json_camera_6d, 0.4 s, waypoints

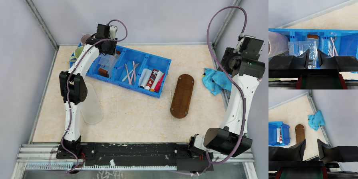R 423 -96 785, 29 -25 92, 92 32 -21, 47. L -138 -236 1071, 22 -23 95, 95 26 -16, 30. Camera 964, -3 -49 -87
{"right": {"position": [0.423, -0.096, 0.785], "rotation": [0.249, -0.913, -0.322, 0.923, 0.324, -0.206], "gripper": 0.047}, "left": {"position": [-0.138, -0.236, 1.071], "rotation": [0.209, -0.939, -0.273, 0.953, 0.258, -0.159], "gripper": 0.030}}

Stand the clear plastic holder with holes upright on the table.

{"right": {"position": [0.423, -0.096, 0.785], "rotation": [0.249, -0.913, -0.323, 0.923, 0.324, -0.206], "gripper": 0.046}, "left": {"position": [-0.138, -0.229, 1.082], "rotation": [0.189, -0.948, -0.258, 0.958, 0.236, -0.166], "gripper": 0.030}}
